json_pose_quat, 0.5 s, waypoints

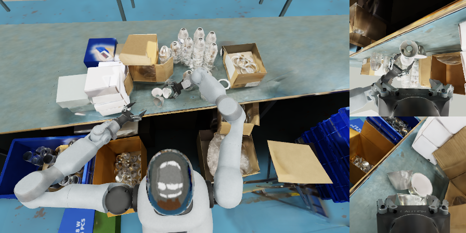R 672 39 50, 6 75 -66, 76 39 52, 76. L 522 185 151, 72 -64 -27, 66 75 -5, 93. Camera -48 -19 1166, 44 0 -90, -4 -100 -2
{"right": {"position": [0.672, 0.039, 0.050], "rotation": [0.146, -0.392, -0.821, -0.388], "gripper": 0.076}, "left": {"position": [0.522, 0.185, 0.151], "rotation": [0.558, 0.266, 0.751, -0.230], "gripper": 0.093}}

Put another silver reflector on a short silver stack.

{"right": {"position": [0.622, -0.028, 0.178], "rotation": [-0.017, -0.180, -0.874, -0.451], "gripper": 0.058}, "left": {"position": [0.522, 0.184, 0.151], "rotation": [0.559, 0.266, 0.751, -0.230]}}
